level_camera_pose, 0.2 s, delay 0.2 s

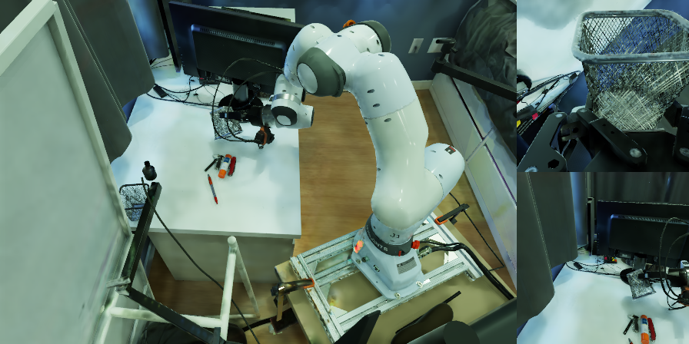R -126 903 946, -92 25 29, -38 -65 -65, 77. Camera 1038, 0 80 60, 100 0 0
R468726487408525529462435435077

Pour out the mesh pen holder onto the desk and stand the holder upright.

R480727484408528529467407485037
